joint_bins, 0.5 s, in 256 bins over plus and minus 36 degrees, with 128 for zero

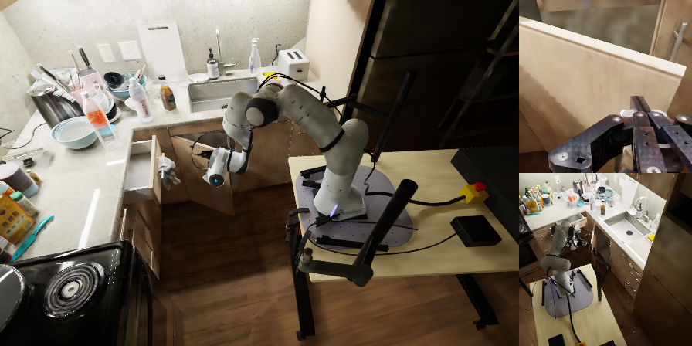R joints -30 61 5 -99 -111 122 -21, 432 522 -135, 90 5 -44, 6 -100 -1, 0. Camera -673 349 881, 70 -4 -72, -5 -100 0

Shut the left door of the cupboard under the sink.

128 128 128 128 128 128 128 0
